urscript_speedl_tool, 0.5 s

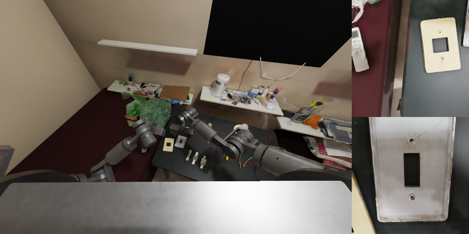R 46 885 477, 5 99 13, 95 0 -33, 96. L -141 719 425, 9 91 40, 98 0 -22, 96. Base. Camera 953, 0 79 62, 100 0 0

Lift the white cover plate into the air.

speedl(in_tool([-0.002, 0.001, 0.102, 0.00, -0.28, 0.01]), a=5) # right
rq_move(3) # right
speedl(in_tool([-0.004, -0.001, 0.007, 0.01, 0.00, 0.00]), a=5) # left
rq_move(0) # left
set_base([0.000, 0.000, 0.000])
